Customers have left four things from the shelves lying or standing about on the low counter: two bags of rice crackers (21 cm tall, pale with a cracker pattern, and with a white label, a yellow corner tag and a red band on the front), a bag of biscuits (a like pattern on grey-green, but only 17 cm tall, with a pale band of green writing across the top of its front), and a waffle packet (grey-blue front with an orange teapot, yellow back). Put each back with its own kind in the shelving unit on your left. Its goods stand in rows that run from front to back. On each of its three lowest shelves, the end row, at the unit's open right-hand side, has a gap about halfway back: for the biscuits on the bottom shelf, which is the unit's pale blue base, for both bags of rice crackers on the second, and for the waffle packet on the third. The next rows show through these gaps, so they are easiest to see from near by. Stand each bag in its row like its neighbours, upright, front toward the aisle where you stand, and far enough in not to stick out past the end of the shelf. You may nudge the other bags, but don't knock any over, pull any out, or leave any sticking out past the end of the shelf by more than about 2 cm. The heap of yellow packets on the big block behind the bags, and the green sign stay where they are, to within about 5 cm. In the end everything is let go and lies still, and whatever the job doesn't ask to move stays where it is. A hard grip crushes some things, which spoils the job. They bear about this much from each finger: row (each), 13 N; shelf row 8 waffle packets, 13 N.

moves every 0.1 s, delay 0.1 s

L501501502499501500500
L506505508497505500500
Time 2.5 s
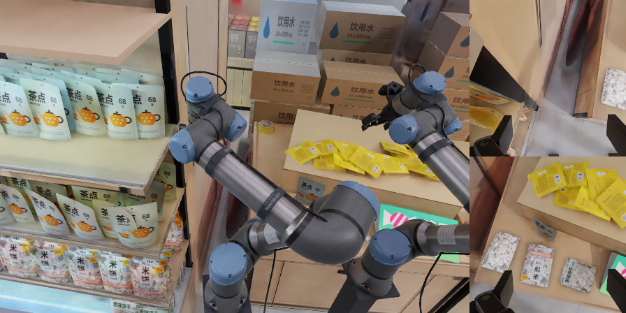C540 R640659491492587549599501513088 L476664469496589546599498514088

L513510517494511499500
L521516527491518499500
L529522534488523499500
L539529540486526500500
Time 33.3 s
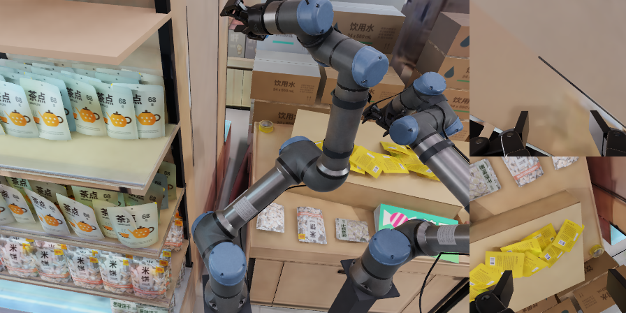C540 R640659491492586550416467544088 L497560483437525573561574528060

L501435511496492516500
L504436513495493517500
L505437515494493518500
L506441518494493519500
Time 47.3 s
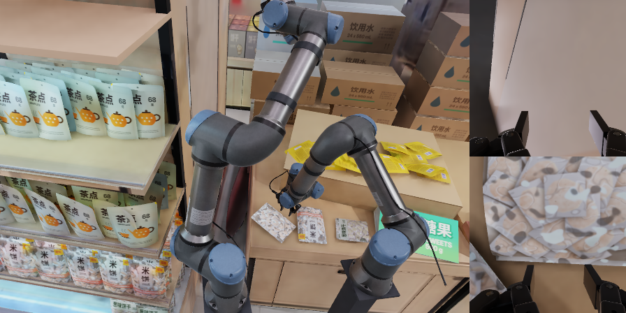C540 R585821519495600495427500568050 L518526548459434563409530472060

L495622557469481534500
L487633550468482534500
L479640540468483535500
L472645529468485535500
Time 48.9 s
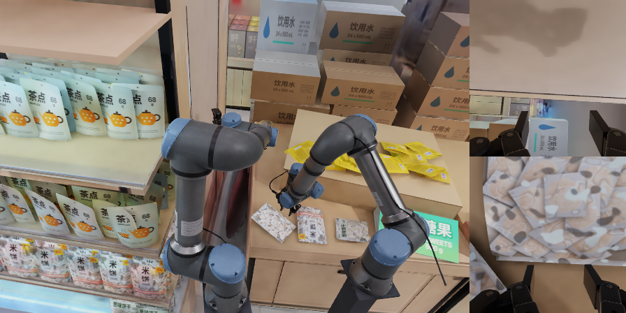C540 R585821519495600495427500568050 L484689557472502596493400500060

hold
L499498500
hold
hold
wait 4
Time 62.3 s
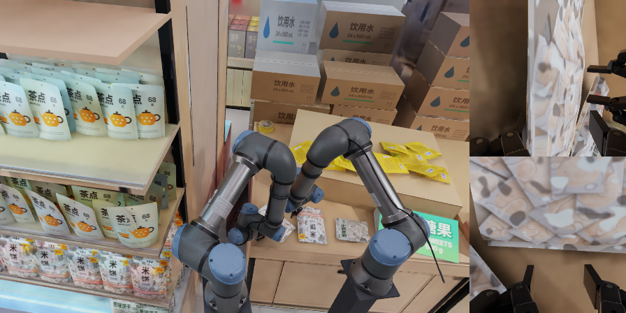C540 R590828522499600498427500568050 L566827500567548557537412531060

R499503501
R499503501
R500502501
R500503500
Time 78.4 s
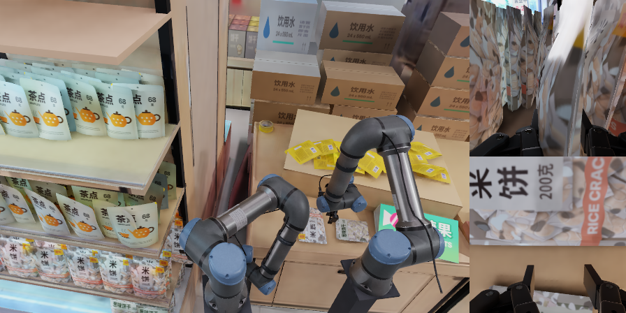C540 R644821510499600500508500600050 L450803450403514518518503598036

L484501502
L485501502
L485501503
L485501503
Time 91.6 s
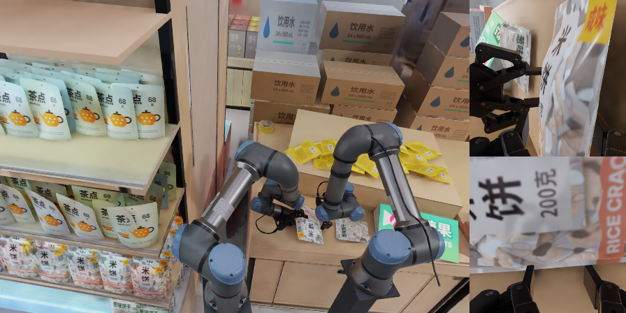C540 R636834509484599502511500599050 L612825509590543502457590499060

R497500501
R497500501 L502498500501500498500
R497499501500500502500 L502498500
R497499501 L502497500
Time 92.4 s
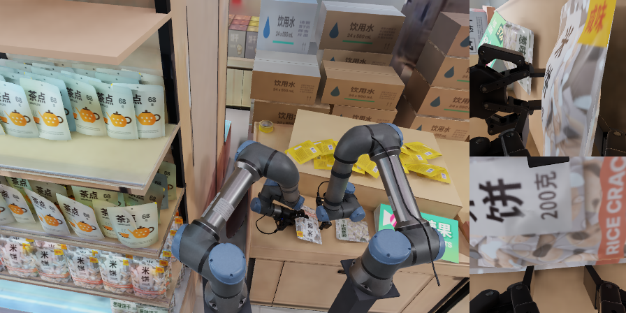C540 R633834509479598502512500599050 L612824509591542502458591499060

hold
hold
hold
hold
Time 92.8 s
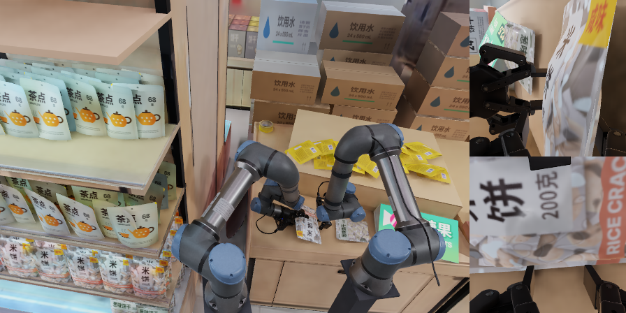C540 R633834509478597502512501599050 L612824509591541502459591499060

R499500501 L500501500502501500500
R498500501 L500502500503501502500
R497500501 L500502499505502503500
R496501500 L499503499504502504500
R497501500 L500501500503502502500
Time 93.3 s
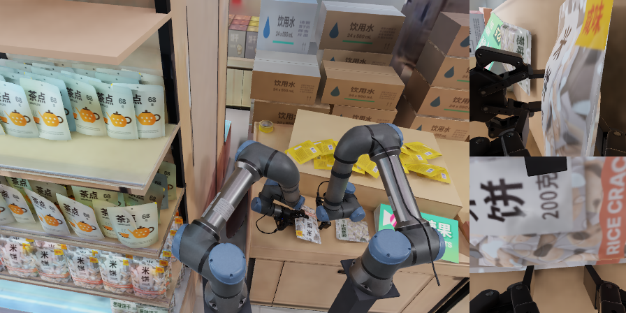C540 R632834509478597502512501599050 L612824509590544503456590504060

R499500500 L500501500501501501478
L501501500501500500478
L500501499500500500479
hold
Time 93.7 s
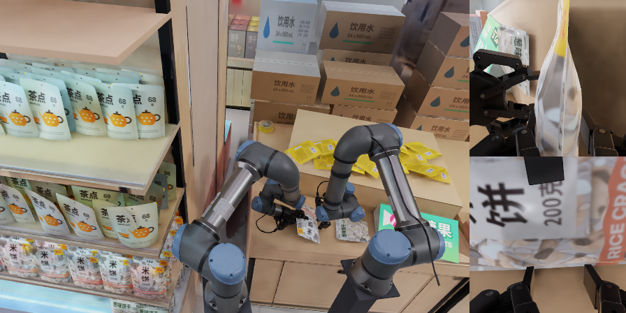C540 R632834509478597502512500599050 L612824509590544503456589506038

hold
hold
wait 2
R503495500
R506490500 L499499500
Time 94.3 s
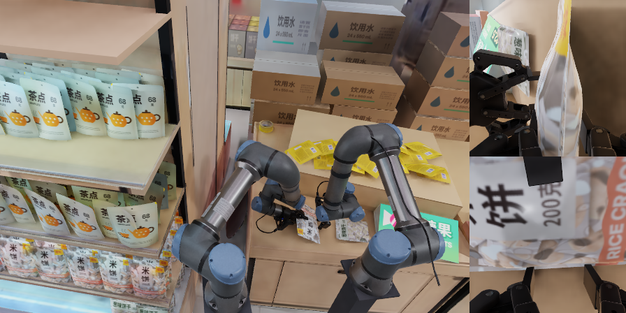C540 R632834509478597502512501599050 L612824509590544502456589505038

R509485500
R508486500 L498498500
R508486500 L498497501
R506490500 L498497501
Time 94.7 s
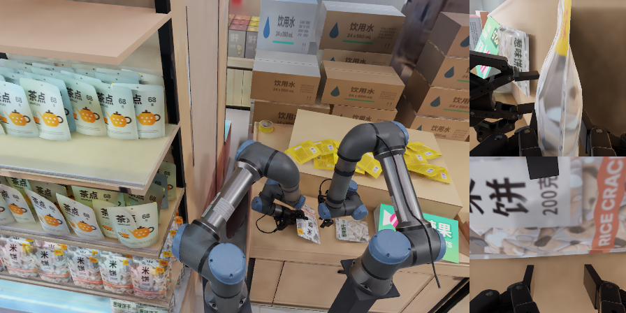C540 R635829509478597502512501599050 L612824509590544502456589505038

R505490500 L498495502
R503491500 L498494501
R503489500 L497493502
R503490500 L498494501
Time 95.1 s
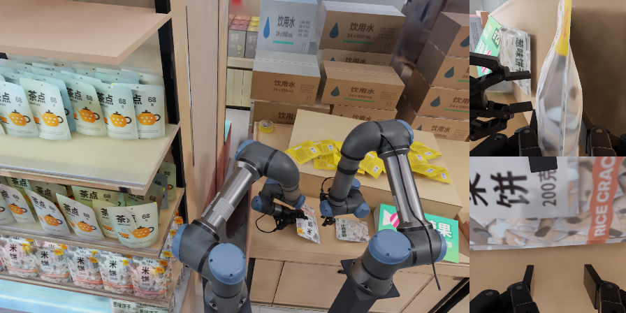C540 R636825509478597502512501599050 L612823509590544502455589505038

R503491500 L498494502
R502492501 L498494501
R502493501 L498494502
R502494501 L498495501
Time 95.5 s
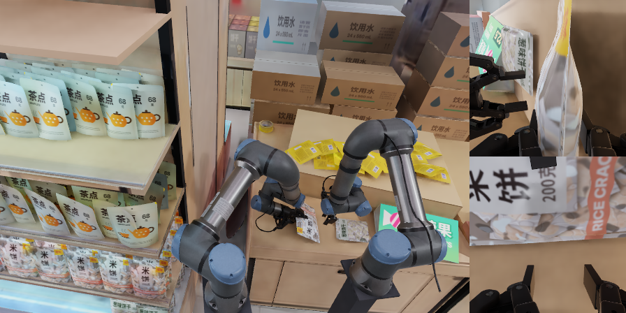C540 R637822509478597502512501599050 L611822509590544502455589505038

R502494500 L498496502
R501495500 L498496501
R501495500 L498496502
R501496500 L499495502
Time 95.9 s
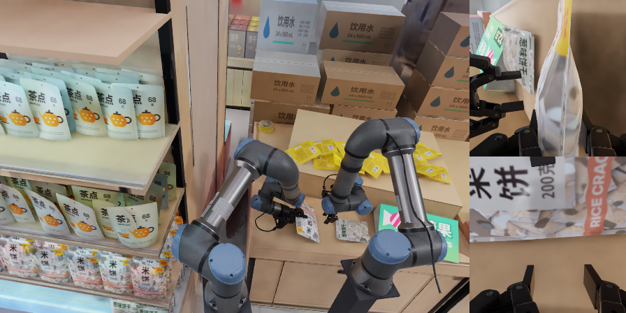C540 R638821509478597502512501599050 L611821509590545502455589505038

R502496500 L499496502
R502496500 L499496502
R501496501 L498497501
R501496501 L498497501
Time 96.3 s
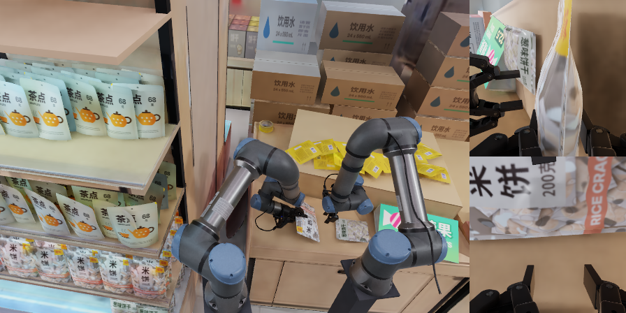C540 R638819509478597502512501599050 L610820509590544502455589505038

R501497500 L499497501
R501497500 L499498501
R501497500 L499498501
R501497501 L499498501
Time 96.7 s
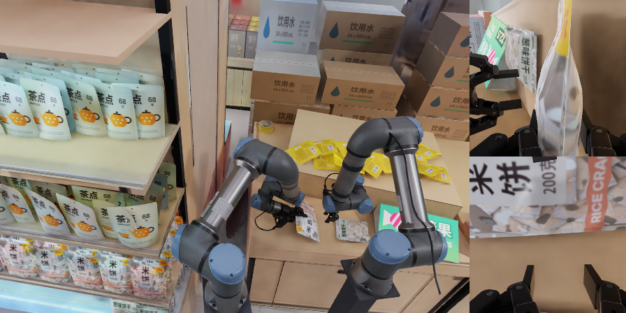C540 R639818509478597502512501599050 L610819509590544502456589505038

R501497500 L499497501
R501497500 L499498500
R501497500 L499498500
R501497501
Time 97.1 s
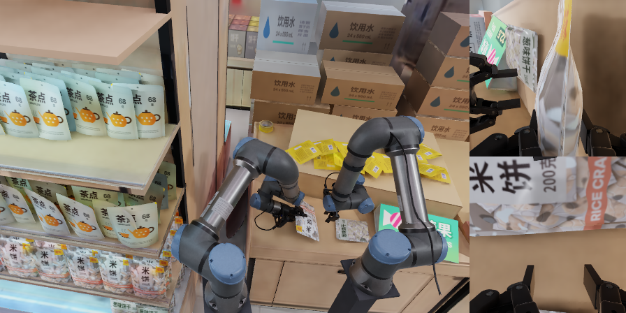C540 R639817509478597502512501599050 L610819509590544502455589505038

R501498501
hold
hold
hold
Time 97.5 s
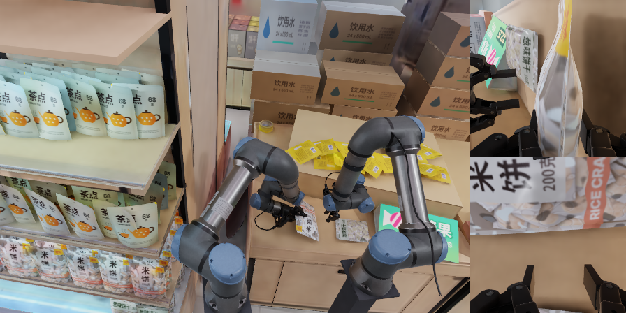C540 R639817509478597502512501599050 L610819509590544502456589505038

hold
L496497496500501502500
L492494493501503503500
L490492491501504504500
L490492491501504504500
L490492490500503505500
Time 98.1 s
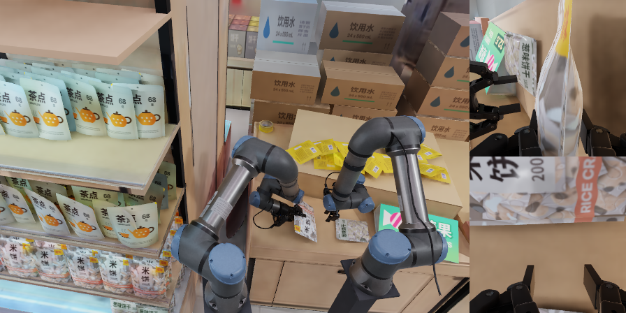C540 R639817509478597502512501599050 L607816507588548499452587508038

L489492490500503504500
L493495494500502503500
L485487486500506505500
L477477477501509508500
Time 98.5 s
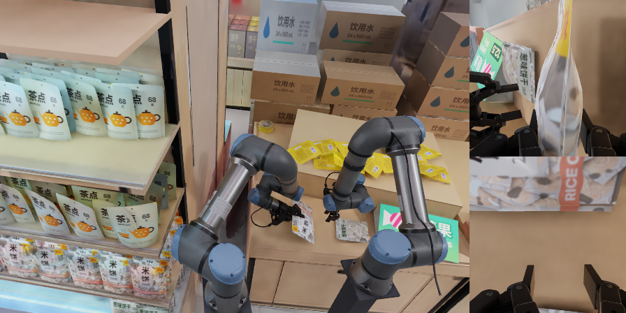C540 R639817509478597502512501599050 L603813503585553496448585510038

L469465469501512510500
L469463468500512509500
L470461468499513508500
L471460468498513507500
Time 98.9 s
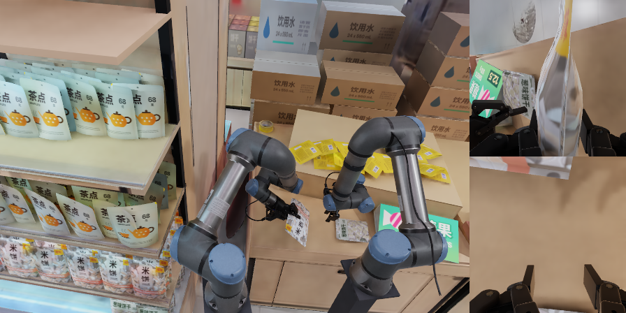C540 R639817509478597502512501599050 L593802493577562485441579518038

L472458468498513506500
L473457469497513505500
L475456470497513503500
L476455471497513502500
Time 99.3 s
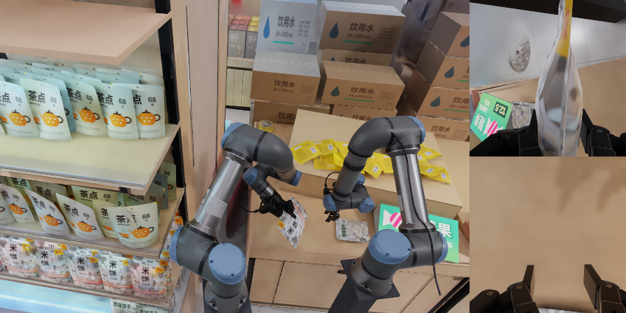C540 R639817509478597502512501599050 L582786481569566470439575526038

L477453472496512501500
L478453472496512501500
L479452473495511500500
L480451474496512499500
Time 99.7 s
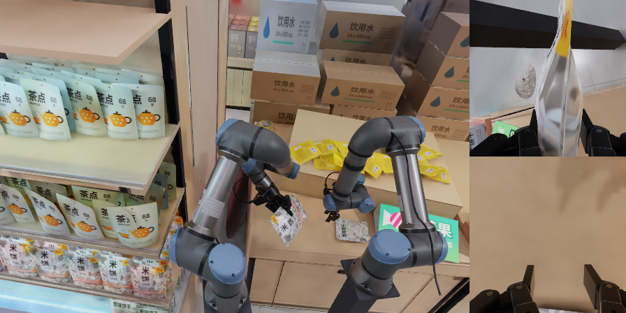C540 R639817509478597502512501599050 L574769471562565457442575531038

L481449476495511498500
L482448476495511498500
L489468485496506499500
L495487494499503500500
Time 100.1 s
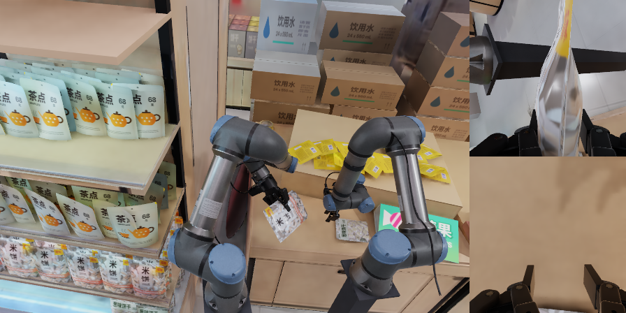C540 R639817509478597502512501599050 L566749461556561443449579534038

hold
hold
hold
hold
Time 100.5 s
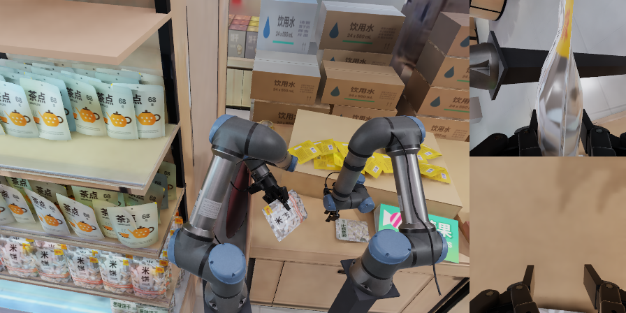C540 R639817509478597502512501599050 L566749461555561443449579535038

L500506496499501501500
L498522486497504506500
L493544471495509512500
L486565455493514520500
L475578442492519525500
L461585432492523531500
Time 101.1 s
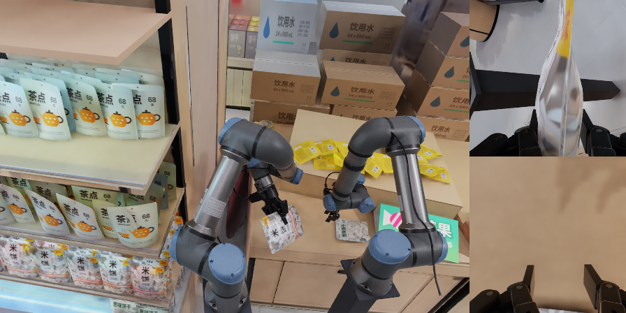C540 R639817509478597502512501599050 L563766450537565434440571537038

L443584428493528534500
L427577429495532537500
L412565437496536538500
L401550450498538538500
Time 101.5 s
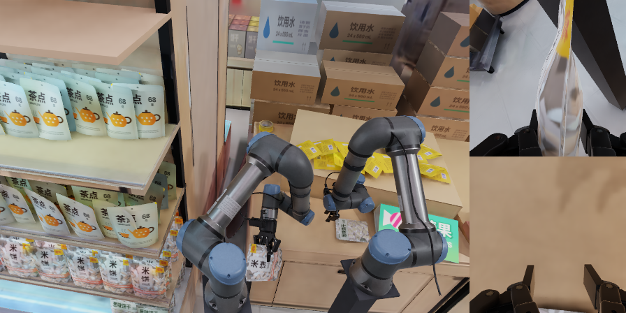C540 R639817509478597502512501599050 L536798422473563427432541561038

L396532467500540537500
L397515486502542535500
L406501504503542532500
L419490520503541529500
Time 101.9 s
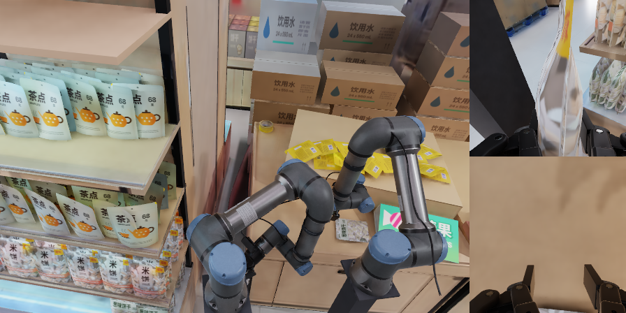C540 R639817509478597502512501599050 L499806416418539459461514591038

L435482530503538525500
L451479534502534521500
L465479532502529516500
L478483527501522512500
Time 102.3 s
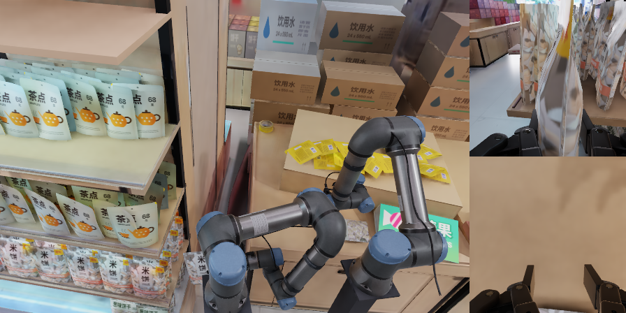C540 R639817509478597502512501599050 L481801426401516497498505600038

L488488517501514507500
L495495508500505504500
L498498502
hold
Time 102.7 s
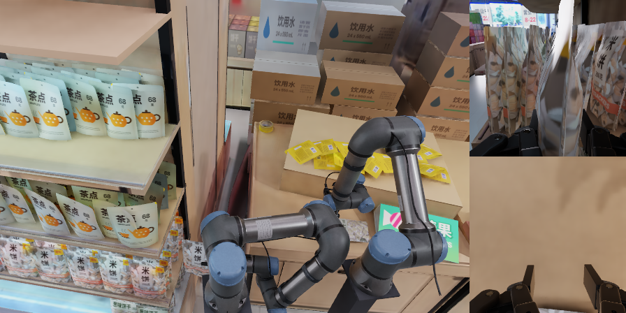C540 R639817509478597502512501599050 L477797432401507513513505599038

hold
hold
L494501500
L488502501
L484503502
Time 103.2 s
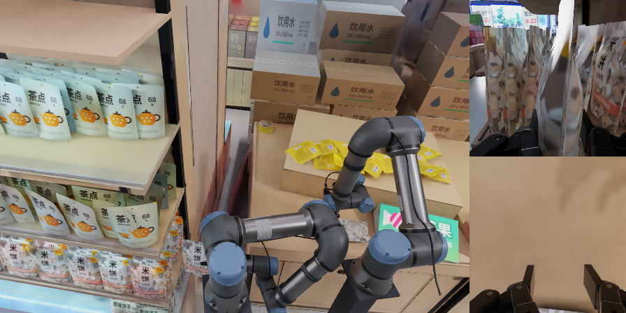C540 R639817509478597502512501599050 L476797432401507513513505599038

L483502502
L484503502
L483503501
L484503502
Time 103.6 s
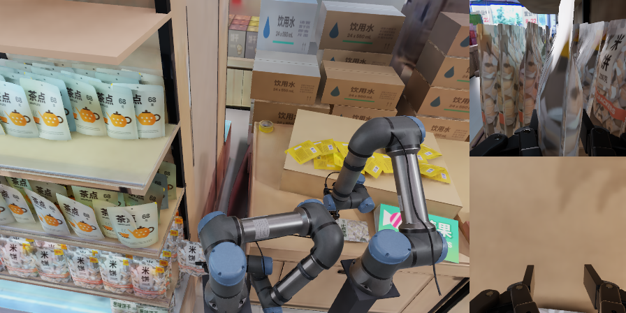C540 R639817509478597502512501599050 L469799433401507513513505599038

L485502502
L485501502
L484501502
L483501502
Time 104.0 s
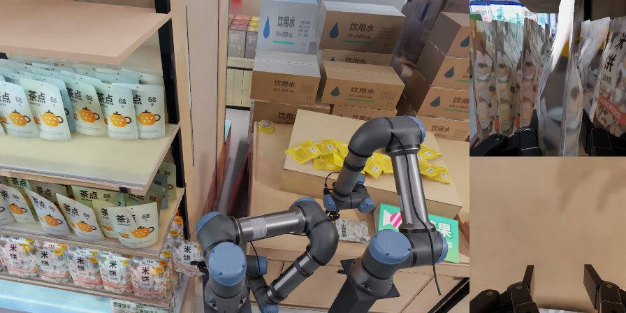C540 R639817509478597502512501599050 L464799434401507513513505599038

L483501502
L483501502
L484501502
L484501502
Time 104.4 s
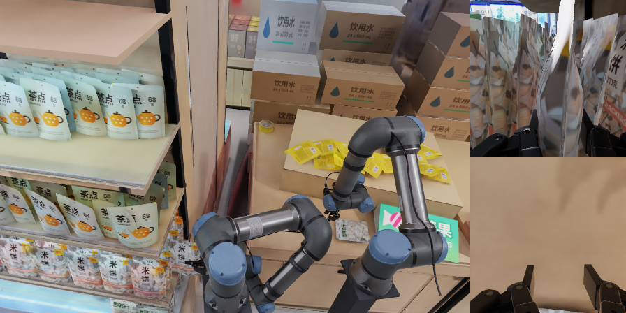C540 R639817509478597502512501599050 L457800435401507513513505599038

L488500501
L487500501
L486500501
L483501502
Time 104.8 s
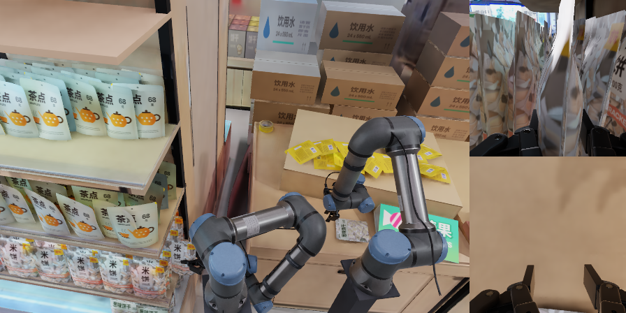C540 R639817509478597502512501599050 L453800435401507513513505599038

L483501502
L483501502
L484501502
L484501502
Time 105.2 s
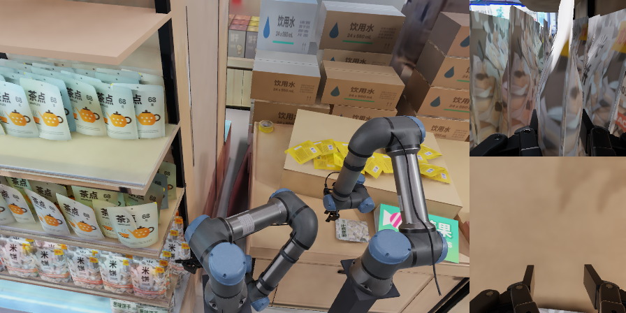C540 R639817509478597502512501599050 L447800436401507513513505599038

L488501502
L487501501
L486501502
L483501502
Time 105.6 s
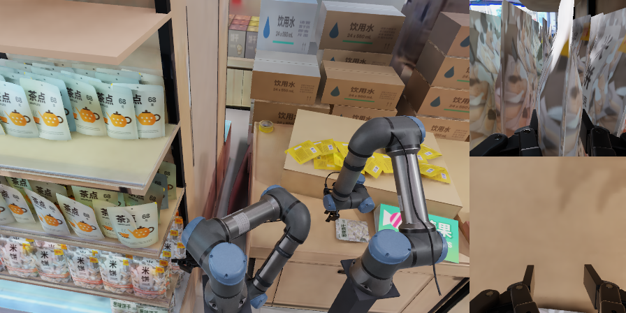C540 R639817509478597502512501599050 L442800437401507513513505599038

L484501502
L486502502
L487502502
L488502502
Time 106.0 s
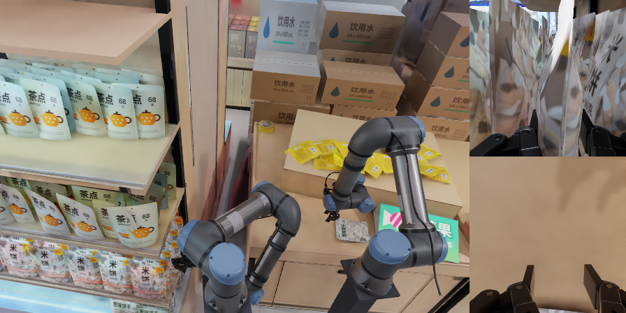C540 R639817509478597502512501599050 L437801438401507513513505599038

L489501502
L491501502
L493502502
L494504502
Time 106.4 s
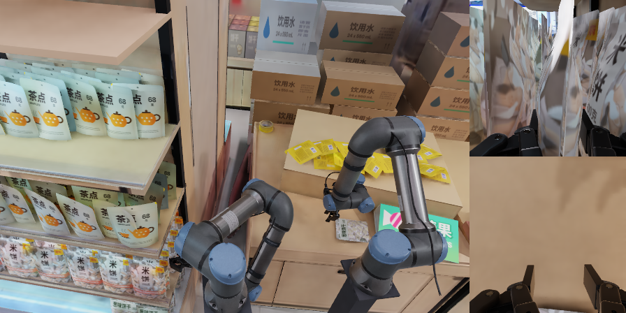C540 R639817509478597502512501599050 L432801438401507513513505599038

L494505502
L495504501
L497503500
L499502499
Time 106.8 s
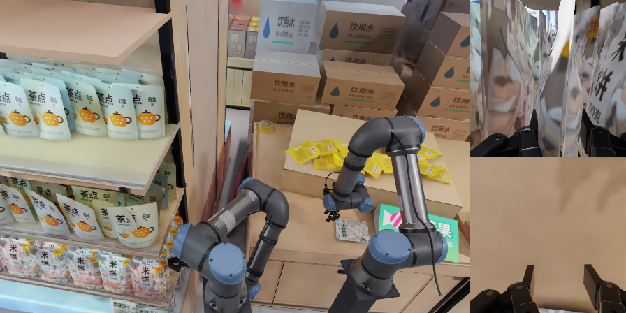C540 R639817509478597502512501599050 L431802439401507513513505599038

L500502499500500499508
L500502499500500499508
L500501500500500500508
hold
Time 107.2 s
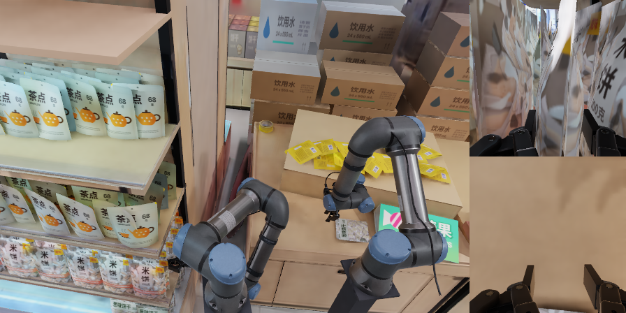C540 R639817509478597502512501599050 L431803439401507513513505599046

L508495499
L516490497
L515491499
L507496500
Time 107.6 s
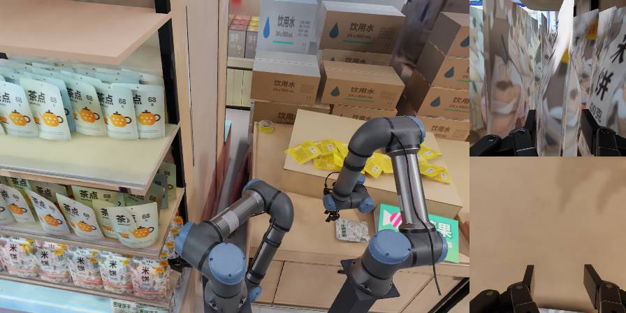C540 R639817509478597502512501599050 L434801438401507513513505599046

hold
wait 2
L517489499
L534479497
L547471496
